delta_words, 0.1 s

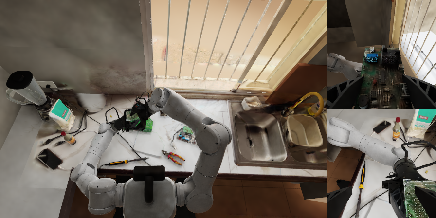R -149 947 455, -67 72 -16, -19 4 98, 89. L -137 1004 527, 81 -57 12, -14 0 99, 65. Camera 1280, 2 87 50, 100 -2 0

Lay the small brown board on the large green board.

R right 51 down 6 away 63 tipaway 3 cw 1 tipright 2 open 1 L right 0 tipaway 0 close 40
